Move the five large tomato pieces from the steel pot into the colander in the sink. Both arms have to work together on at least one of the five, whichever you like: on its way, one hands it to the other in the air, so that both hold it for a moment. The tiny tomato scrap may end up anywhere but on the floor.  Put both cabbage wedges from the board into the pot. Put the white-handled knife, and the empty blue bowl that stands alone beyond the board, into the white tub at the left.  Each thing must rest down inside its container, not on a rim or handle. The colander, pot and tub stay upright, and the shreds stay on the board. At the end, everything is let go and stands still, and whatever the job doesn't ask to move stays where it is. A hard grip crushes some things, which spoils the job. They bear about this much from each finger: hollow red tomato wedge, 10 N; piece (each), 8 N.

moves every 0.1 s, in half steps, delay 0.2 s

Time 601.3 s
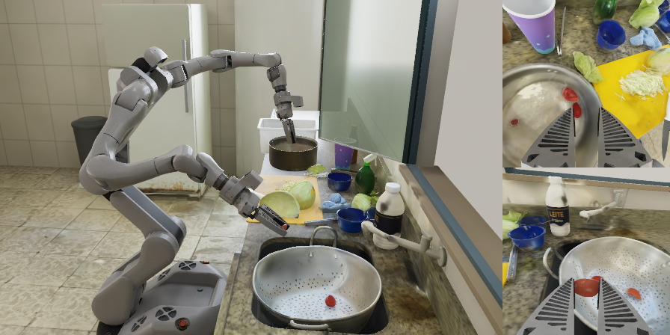C520 R530673566577559475472495404042e387637598 L551656765520593468459479411043e462553810

R496520456512522515500 L493560507517492512500e540494454
R497516466509518513500 L492554499515496511500e536492454
R498514476509514511500 L507528491510498503500
R500510484507510507500e526482483 L505524489508498501500
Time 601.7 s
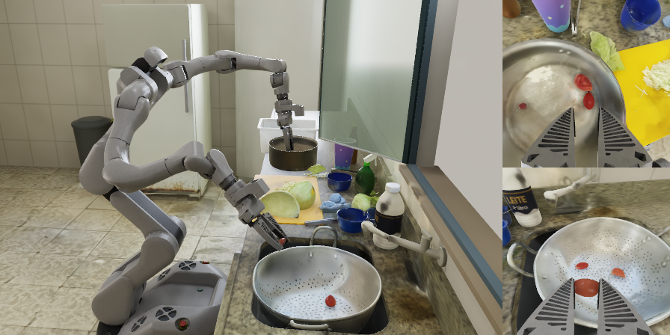C520 R527678556564570467456498410042e399638599 L550668769514597481466487407043e468553803

R499508488505508508500e512478477 L499528494506498503500
R496504482503508506500 L497524494504498504500e517492470
R501502486502506504500 L497520494504498504500e515488470
R501504494502504502500 L509502489
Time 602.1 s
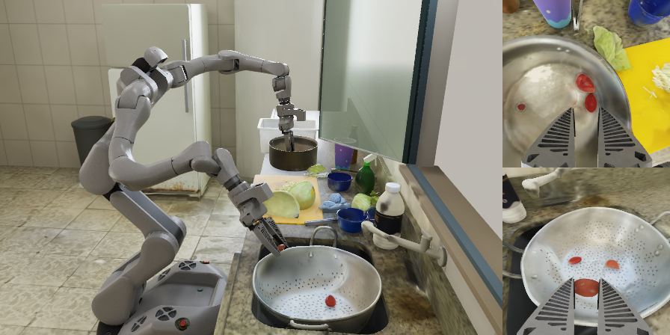C520 R526681552558574466450499413042e404636597 L549674768511598487468491406043e472553798

R502502496502504504500e500482482 L505506491502500500500
R500506498504504504500e498478478 L500512498502498502500
R499498486500506502500 L498514496502498504500e511494475
R499502492 L498514498e511490475
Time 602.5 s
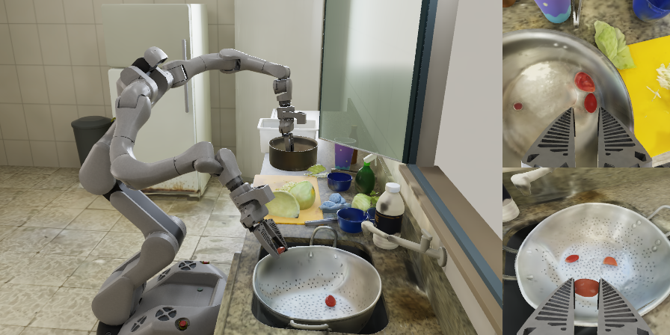C520 R526682551555576466447500415042e405634595 L550674767512599488468492405043e474552794

L507498491
R502500504e501490492 L507494491
R505500506e501490492 L502498496
R503502506 L500500496
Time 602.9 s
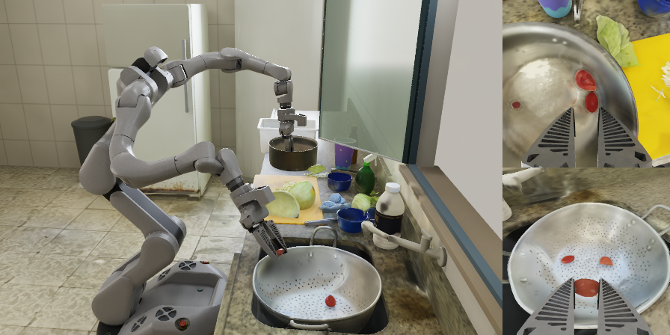C520 R525682549554576464445499416042e405633594 L550676767510599490469493405043e475551792

R501504508 L500500496
R501504508
R501504508
R501502506
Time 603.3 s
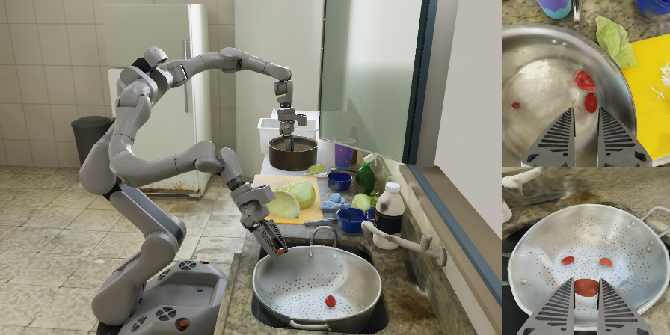C520 R525682549554576464446499416042e405632593 L550676767510599489469493405043e475551791

hold
hold
hold
L505522493502502500500
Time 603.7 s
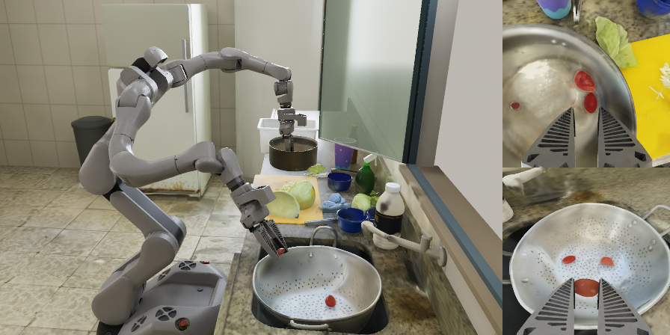C520 R525682550554577465446499416042e405632593 L550676766510599489469493405043e476552791

L509538489
L507538493
L504532500
L502530502
L500522502
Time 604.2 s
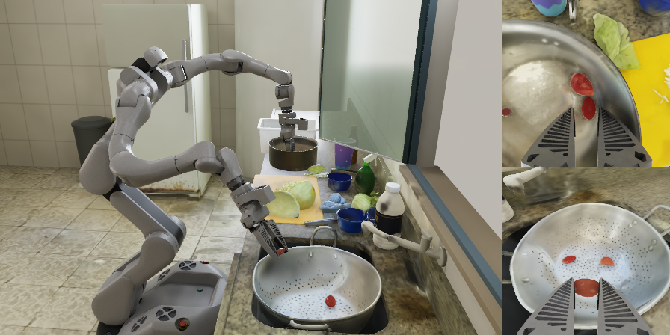C520 R525682550554577465446499416042e405632593 L552682764510599489468493405043e477554789

L500518504
L500518504
L500518504e503498490
L501516506502502500500e503496490
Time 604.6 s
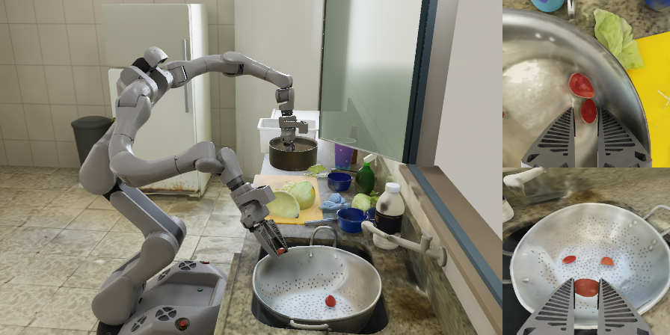C520 R525682550554577465446499416042e405632593 L551686764510599489468493405043e478556788

L506500501504502496500
L505500510508500495500
L501502512510500497500
L501504512510500497500
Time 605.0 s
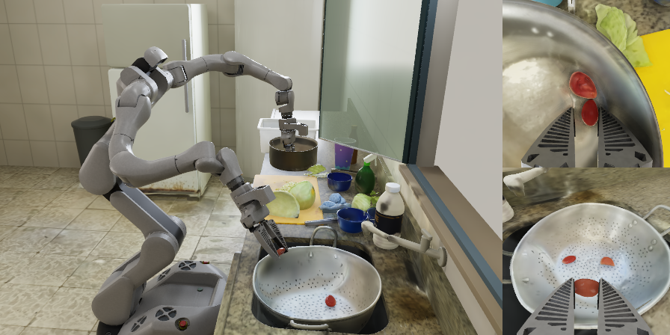C520 R525682550554577465446499416042e405632593 L552687766512599493468497405043e479555787

L501502506
L498502502
hold
hold
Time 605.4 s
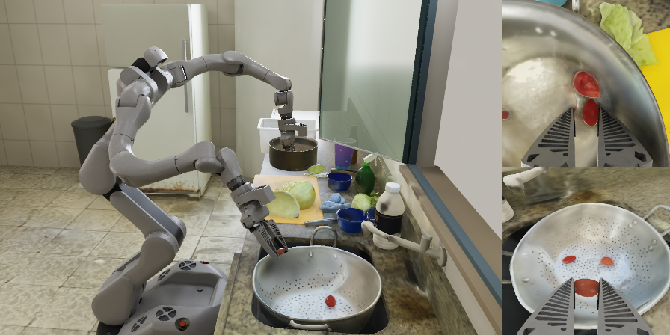C520 R525682550554577465446499416042e405632593 L552688766513599496468500405043e478555787

hold
hold
hold
hold
hold
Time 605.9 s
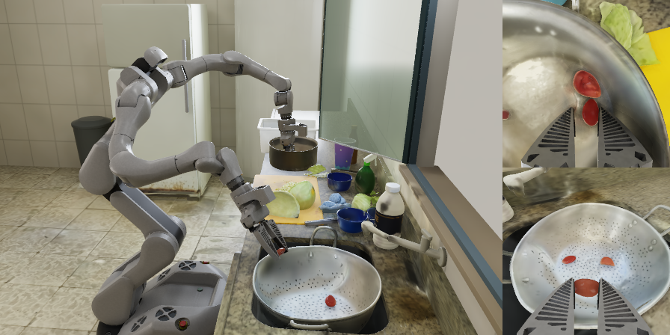C520 R525682550554577465446499416042e405632593 L552688767513599496468500405043e478555787

L500500500500500500480
L500500500500500500480
L500500500500500500490
hold
hold
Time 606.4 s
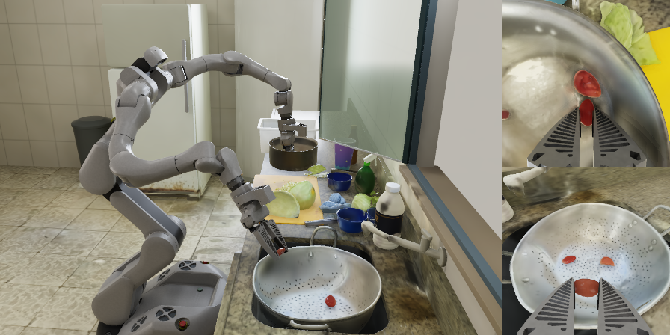C520 R525682550554577465446499416042e405632593 L552688767513599496468500405022e478555787

hold
R509520487502502502500 L502484502
R515538474504504504500 L503468506
R524544459502506504500 L503456508498502500500
R530544455502506502500 L503450508
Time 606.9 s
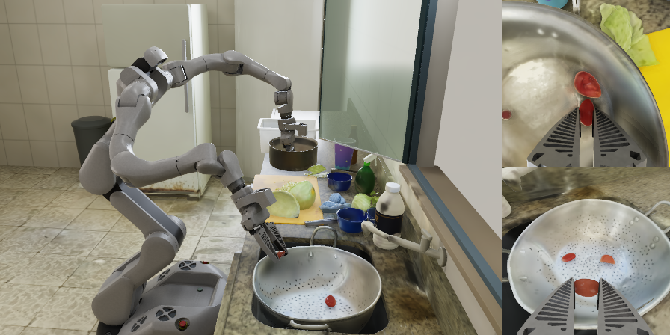C520 R526687549552578466445499416042e407632594 L553685767513599496468501405022e478554788

R528536459504504502500 L505452510498502498500
R528536459504506502500 L507450507494504497500
R528542455502506502500 L502450504489506495500
R528538463502506500500 L500454502489504495500
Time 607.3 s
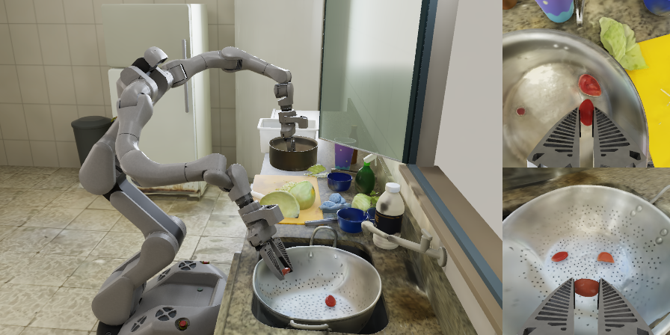C520 R530699540547581466442499418042e416631595 L553675768514599492465497406022e474549791

R528538463502506500500 L498452500487504495500
R526542463504506502500 L498452498487506495500e472474525
R525538465504506502500 L498456498487506495500e474474521
R522514478 L506468495493504495500
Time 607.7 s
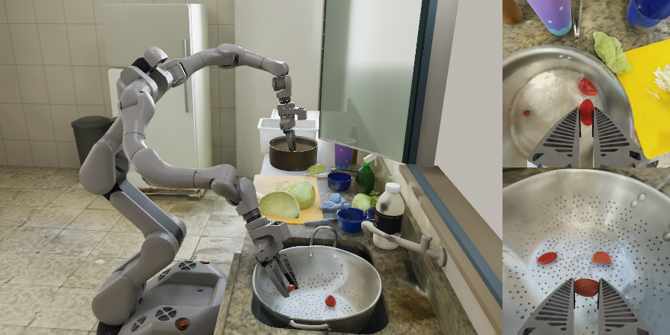C520 R533709534544583465440499420042e423630597 L552668768516597484463491408022e470546796

R518510484502504498500 L505476493494502497500
R514518482 L501482494494502497500
R512520483500504500500 L499482494494504497500
R513512487 L499484494496504496500
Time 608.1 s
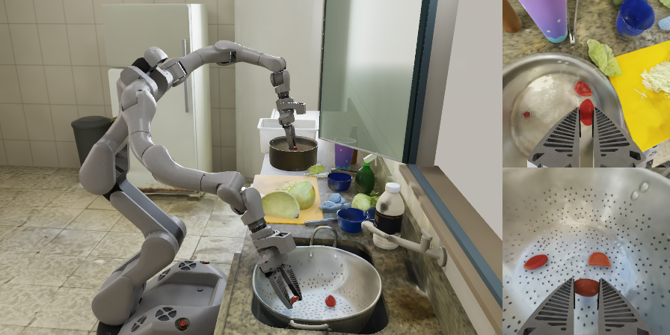C520 R535714530543583465438499422042e430628599 L553663767518596479461488409022e467543799

R513508491 L502486496
R511508491502502500500 L502488496496502498500e496490496
R509506493 L502490498
R512502495 L506486495
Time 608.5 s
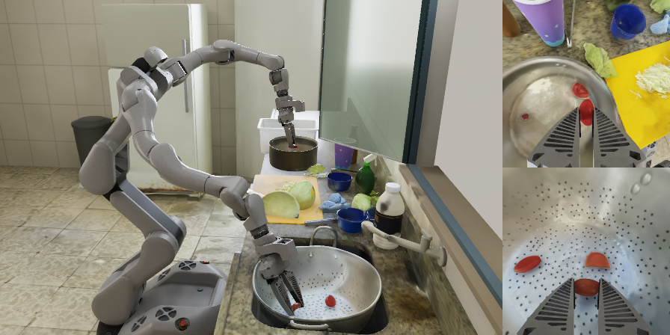C520 R536718527542584464437499423042e435626601 L552661766519595476459485410022e466542800

R510504495 L506488495498502498500
R507506493 L502492496
R508502495 L502494500
R506498497 L502494500
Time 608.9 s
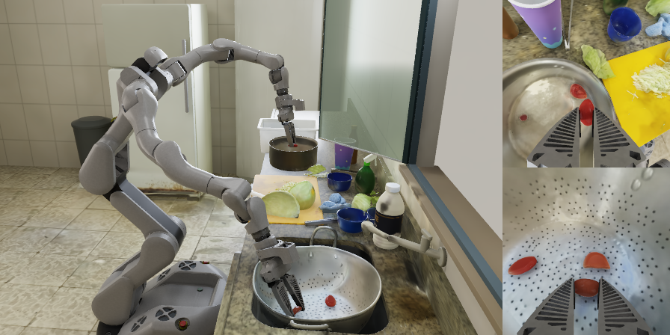C520 R537719526541584465436499423042e438625602 L552659766519595474458484411022e465541800

R506496499
R504498500
R504498500
R504498500
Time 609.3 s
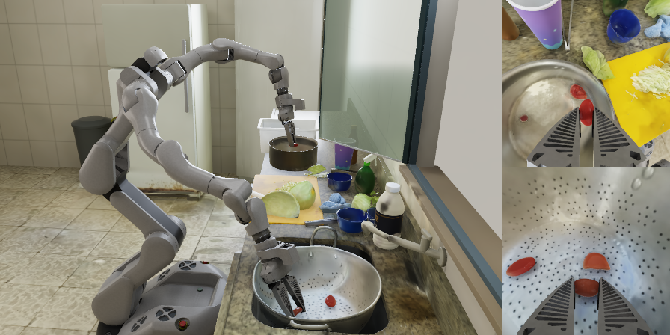C520 R537719526542584465436499423042e439625603 L553659766520595474458484411022e465541800

hold
hold
hold
hold
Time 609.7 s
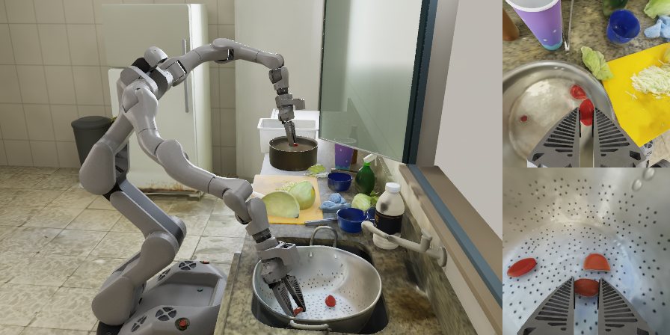C520 R538719526542584465436499423042e439624603 L553658765520595474458484411022e465541800

R500500500500502500527
R500500500500502500527
R500500500500502500517
hold
hold
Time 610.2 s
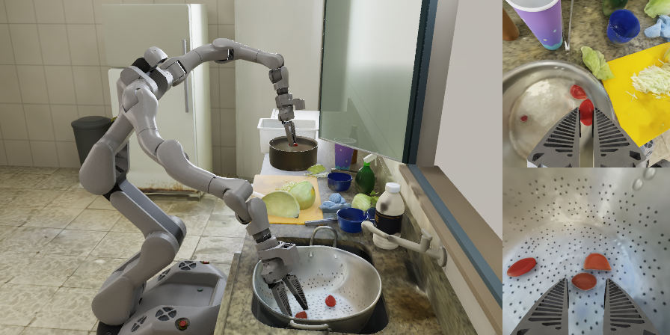C520 R538719526542584464436499423068e440625603 L553658765520595474458484411022e465541800

hold
hold
R493472507 L499492488496502498500
R485446512 L498484476492506497500
R474440517498492500500 L499480470487506495500
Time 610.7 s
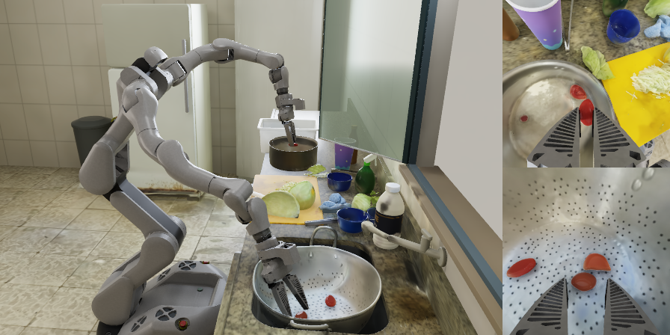C520 R539716526542583464435501424068e437625601 L552658765519594473457483411022e464541801

R472444519496486498500 L501478470487506495500
R472444519494484497500 L501478470489506495500
R475470513496490500500 L502484480494504497500
R477470514496488498500 L502488478492502497500
